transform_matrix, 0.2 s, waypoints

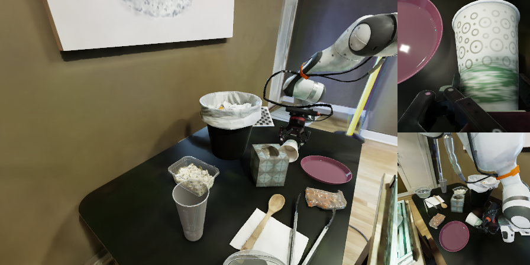R 457 -287 35, -15 69 -71, 98 21 0, 70. Camera 209 603 553, 63 -63 -46, -72 -69 -3
matrix: -0.149 0.977 -0.152 0.457 0.693 0.213 0.689 -0.287 0.705 -0.003 -0.709 0.035; gripper: 0.070

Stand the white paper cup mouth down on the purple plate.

matrix: -0.150 0.977 -0.152 0.456 0.693 0.213 0.689 -0.285 0.705 -0.002 -0.709 0.045; gripper: 0.069
